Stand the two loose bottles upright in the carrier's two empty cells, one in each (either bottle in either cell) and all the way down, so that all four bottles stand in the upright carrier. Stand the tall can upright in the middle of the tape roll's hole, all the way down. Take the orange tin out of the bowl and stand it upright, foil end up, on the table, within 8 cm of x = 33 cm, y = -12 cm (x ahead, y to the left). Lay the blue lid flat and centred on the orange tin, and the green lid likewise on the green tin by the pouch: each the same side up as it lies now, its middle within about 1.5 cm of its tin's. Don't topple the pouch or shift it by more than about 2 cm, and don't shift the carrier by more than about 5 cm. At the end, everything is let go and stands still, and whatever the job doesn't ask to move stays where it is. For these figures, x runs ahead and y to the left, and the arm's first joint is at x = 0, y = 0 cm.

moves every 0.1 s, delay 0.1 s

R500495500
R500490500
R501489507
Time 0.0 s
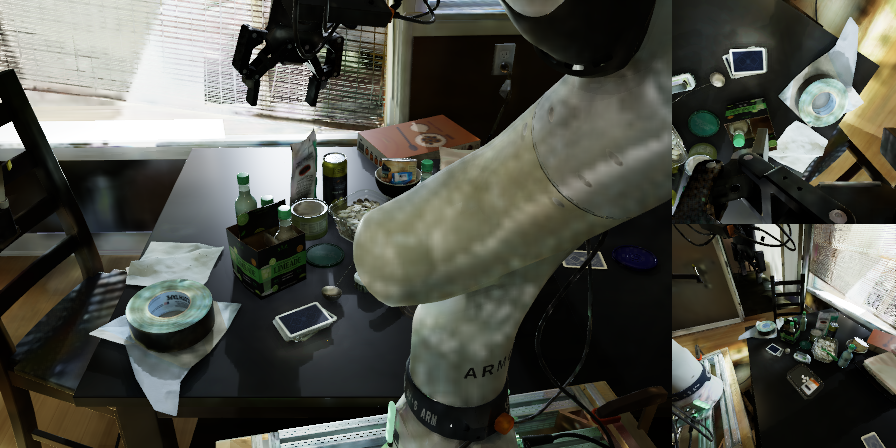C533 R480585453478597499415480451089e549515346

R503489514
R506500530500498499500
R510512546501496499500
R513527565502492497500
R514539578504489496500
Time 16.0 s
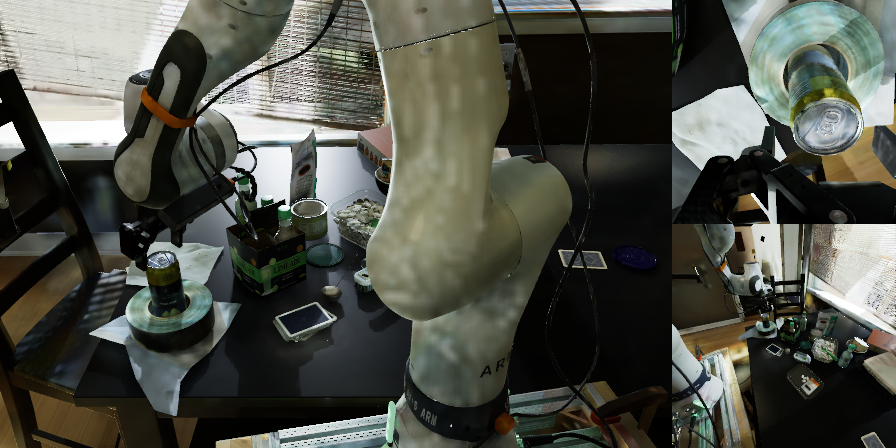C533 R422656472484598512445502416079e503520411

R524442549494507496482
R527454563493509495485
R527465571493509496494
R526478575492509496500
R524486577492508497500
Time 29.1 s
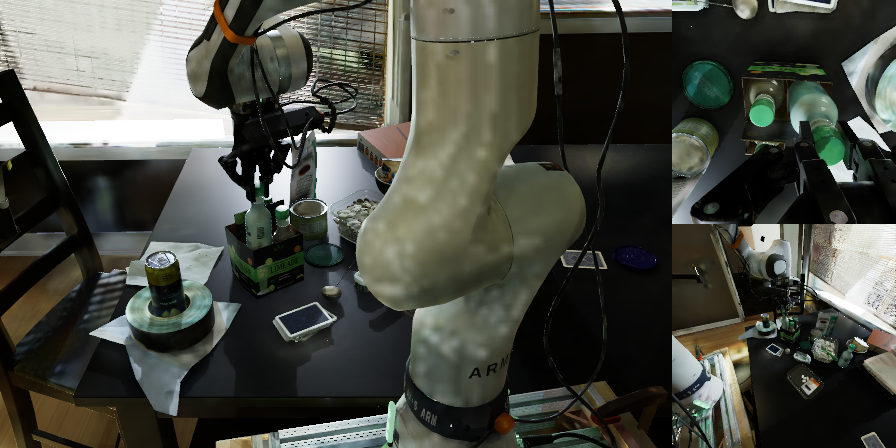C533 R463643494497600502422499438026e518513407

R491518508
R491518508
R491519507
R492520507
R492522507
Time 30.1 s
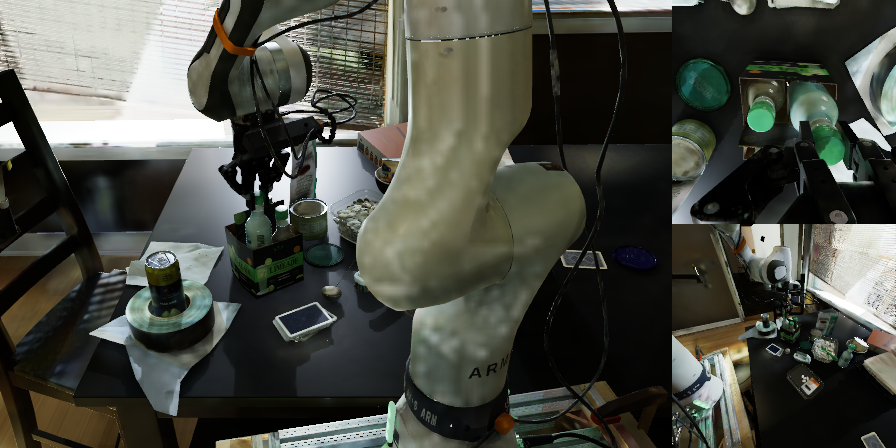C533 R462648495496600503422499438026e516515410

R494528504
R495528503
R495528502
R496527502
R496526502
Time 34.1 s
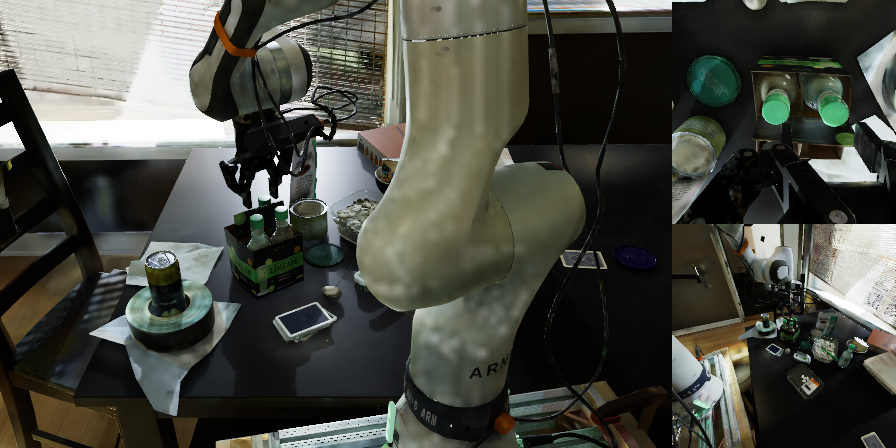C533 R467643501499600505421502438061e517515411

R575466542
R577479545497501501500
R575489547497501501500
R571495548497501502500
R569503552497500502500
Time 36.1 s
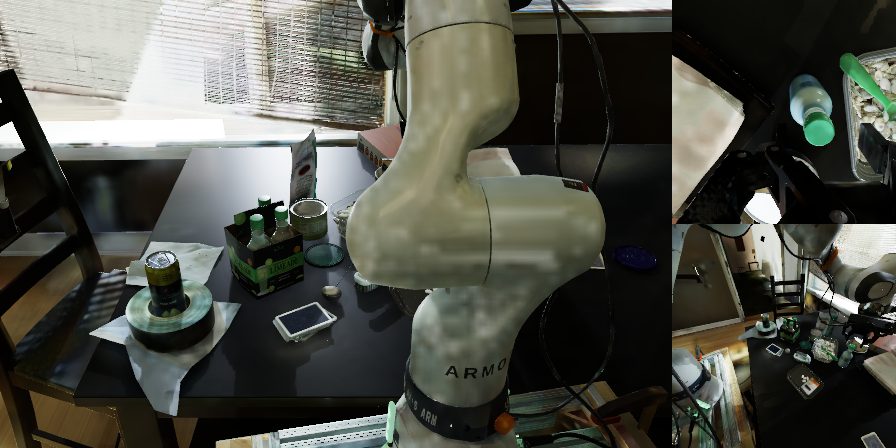C533 R548653553503600499418502443060e533539444

R497498505500500504500
R497498504500500503500
R498499503
R499500502
hold
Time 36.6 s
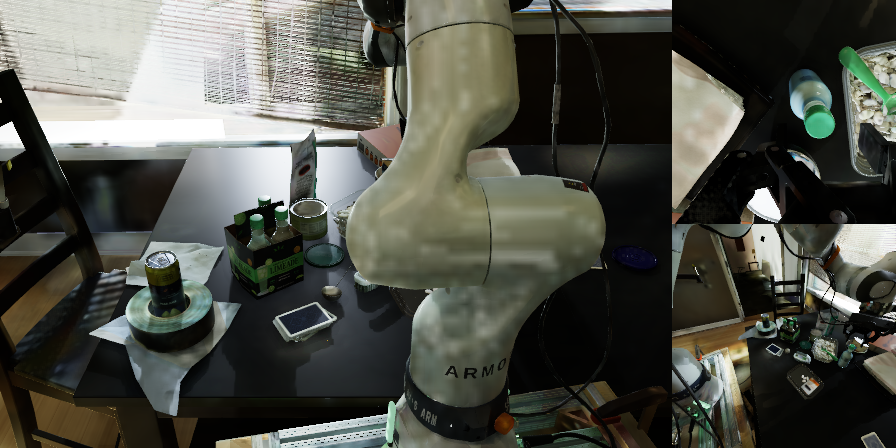C533 R548653554502600499418501443060e533539444

hold
hold
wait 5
R501504502
R502509503
R503518505500500500490
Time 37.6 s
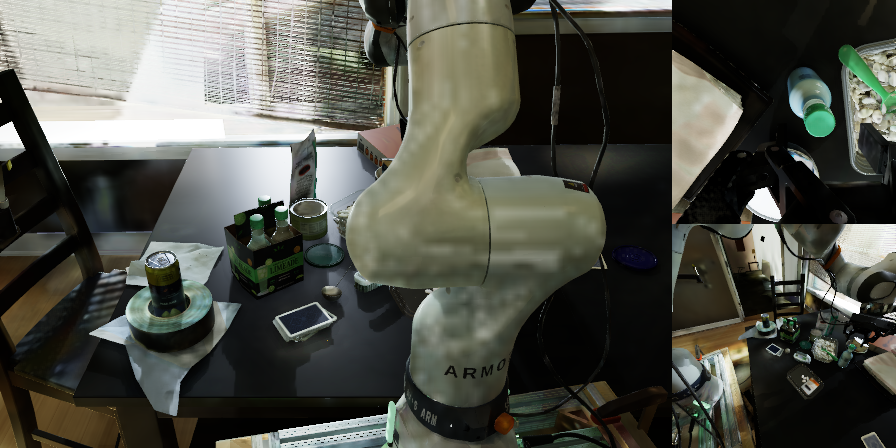C533 R547653554500600499418500443060e534540445

R503526506500500500490
R503525506501500500493
R502521507
R501513507502499500460
R500506507502499500460
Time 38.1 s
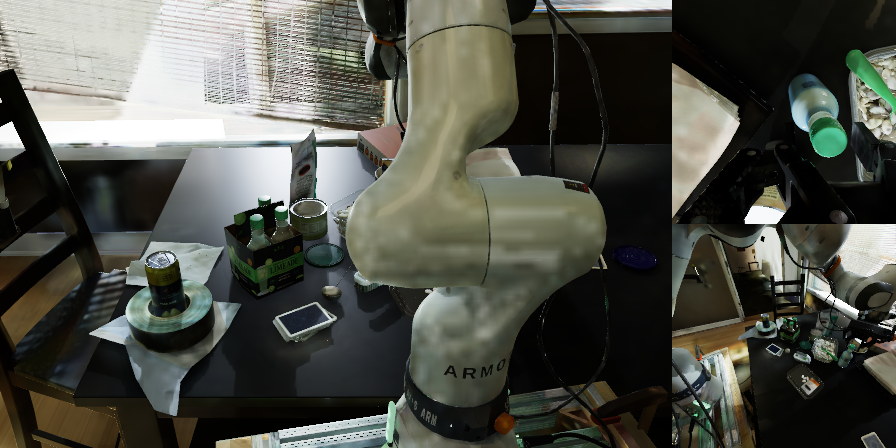C533 R548661554501600497418499443047e534543447

R500501506503500500460
R500500506503500500463
R501500505502500500472
R501500505502500500474
R501500504502500500474
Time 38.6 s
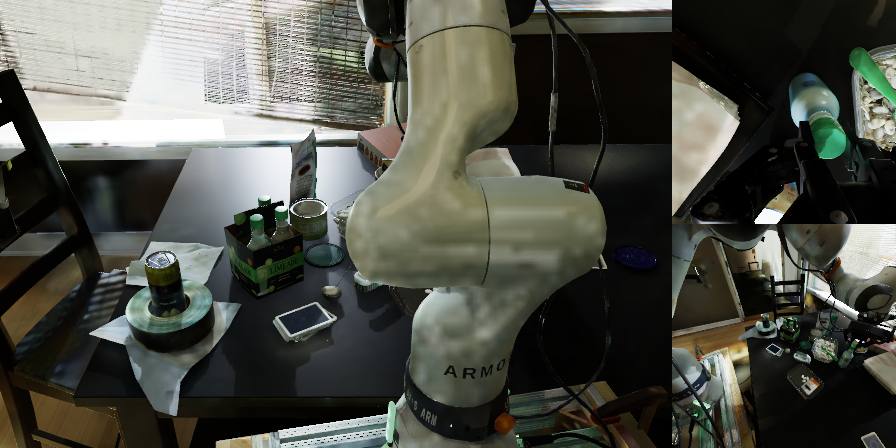C533 R548661554500600498418499442026e534544448

R501500503502500500474
hold
hold
hold
hold
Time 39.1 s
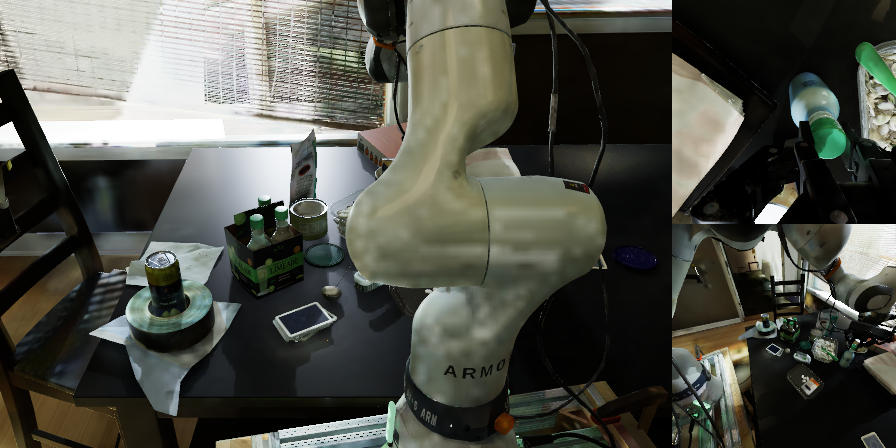C533 R548661556501600500418500442026e535544448

R499494498
R499487498
R499470498
R498452498
R494428496
R490410491
R482401487
R475400483
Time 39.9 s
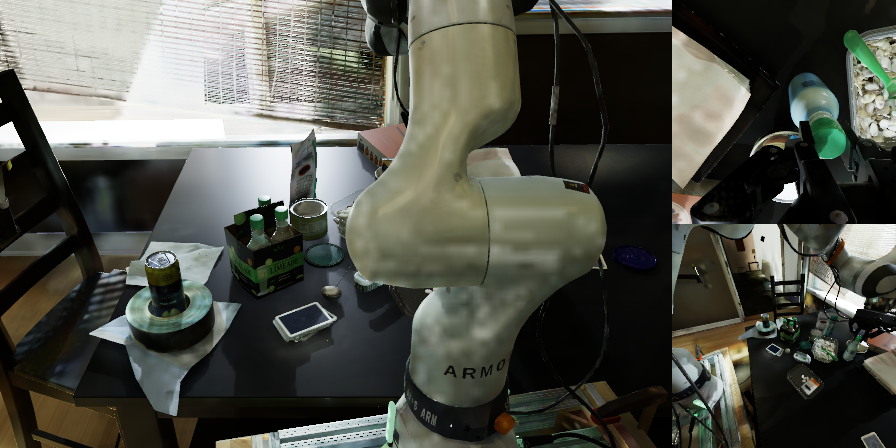C533 R546645558499600502419500442026e534538444

R463407478497501498490
R455416476497502497490
R445429473496502496490
R438438472496502495490
R432450470496502494490
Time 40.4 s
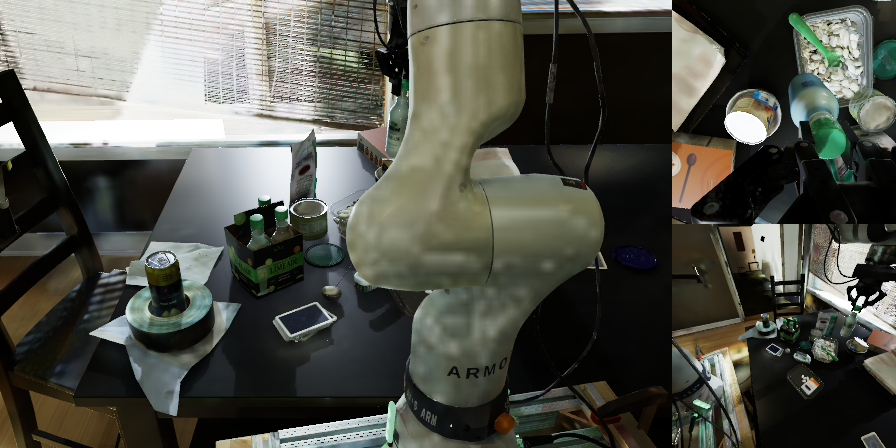C533 R529614553496600501420498441026e531527434

R429458470497503494490
R427464470497503494490
R426468470497503494490
R427470472497503494490
R427471474497503494490
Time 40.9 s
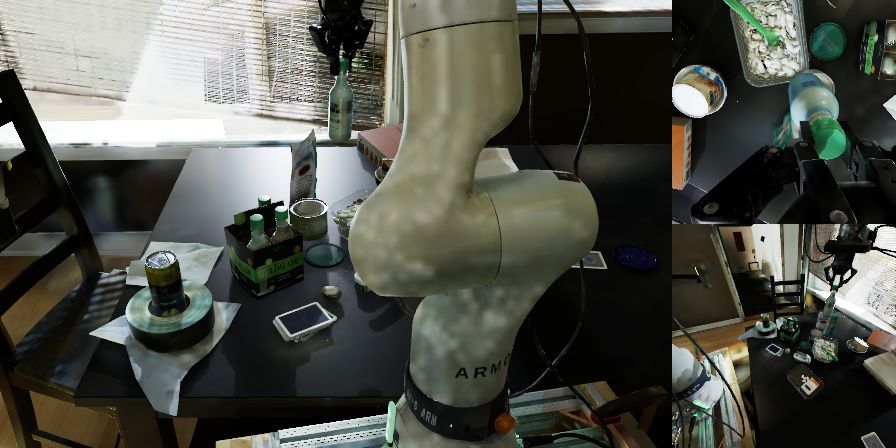C533 R498601545498600498420497440026e523524428

R427474476498504494490
R426476479498504494490
R425482484498504494490
R424487489498503494490
R432498491498503493490
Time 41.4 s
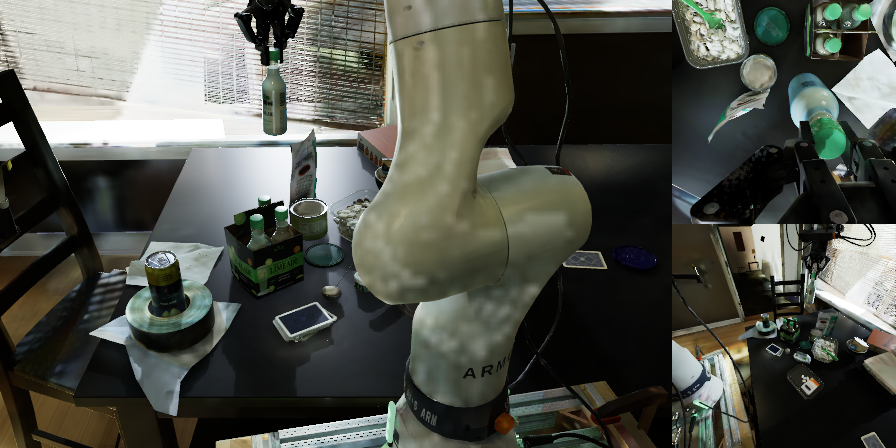C533 R466593535498600496420496440026e514525426

R440507491499503493490
R457525484499504493490
R471537476499504493490
R491551467500504494490
R507560460501503495490
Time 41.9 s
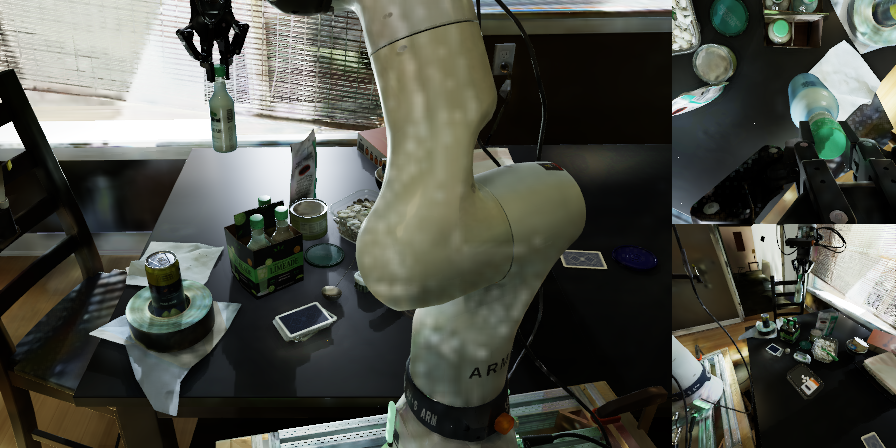C533 R442603527500600492420495440026e505530429

R521560456502503495490
R531554452502503495490
R533539454502503495490
R532528458502502496490
R526515466502502496490
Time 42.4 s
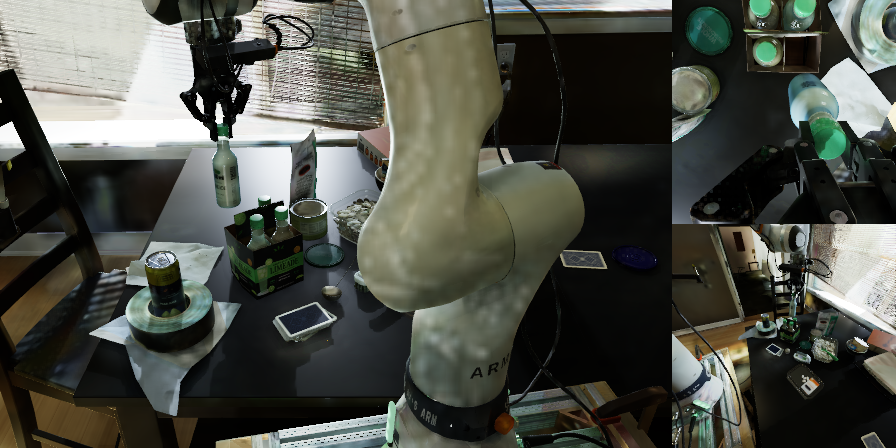C533 R445626517501600492419496441026e507526425

R522508473502502496490
R517500481502502496490
R513495487503502497490
R510492491503502497490
R509492492502502497490
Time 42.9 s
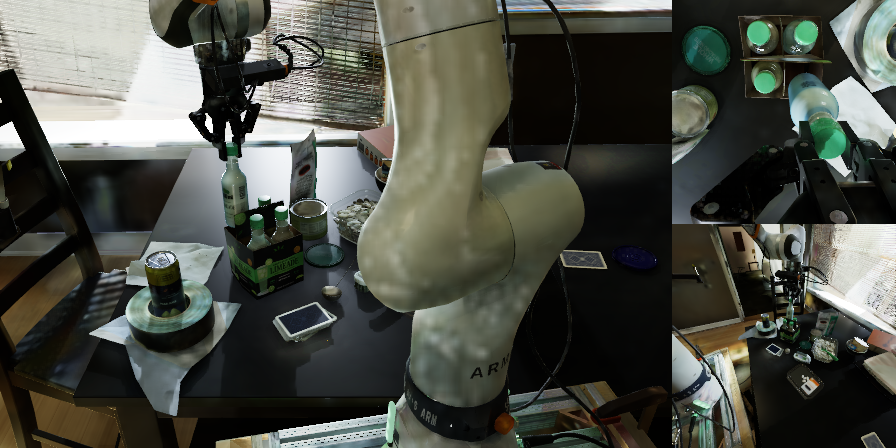C533 R449631511501600492419496441026e509523421

R509492493502502496490
R509493493502502496490
R507493494502501497490
R505495495
R503497497
